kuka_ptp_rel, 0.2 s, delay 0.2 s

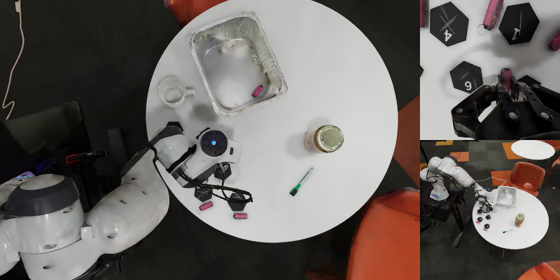R joints -28 49 25 -111 -39 149 6, 578 -8 28, -4 -1 -100, -33 95 1, 19. Camera 564 -71 1207, 2 9 -100, 96 -28 0

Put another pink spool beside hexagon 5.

PTP_REL {A1 -0.02, A2 0.09, A3 0.16, A4 0.29, A5 0.33, A6 -0.65, A7 -0.23}
GRIP(0.4)
